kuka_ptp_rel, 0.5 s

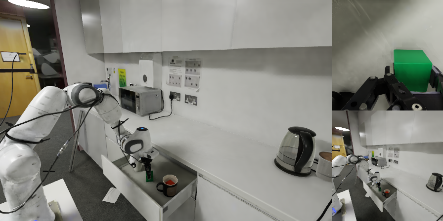R joints 11 39 -12 -119 13 162 24, 591 -34 -163, 8 -6 -99, 55 83 -1, 51. Camera 48 -762 578, 66 69 -30, 73 -69 1

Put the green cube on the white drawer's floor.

PTP_REL {A1 -0.13, A2 -0.02, A3 0.12, A4 -0.23, A5 0.12, A6 0.41, A7 -0.10}
GRIP(68.5)
